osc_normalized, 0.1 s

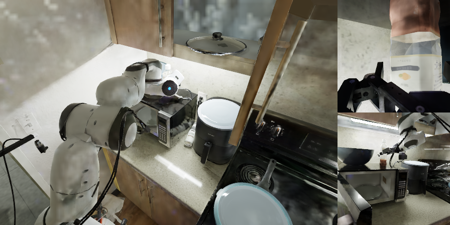R 823 194 377, 77 50 -40, -54 84 0, 85. Camera -5 -322 883, 68 42 -61, 53 -85 0

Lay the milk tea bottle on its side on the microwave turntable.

[0.001, 0.002, -0.002, 0.000, 0.000, 0.000, 0.00]
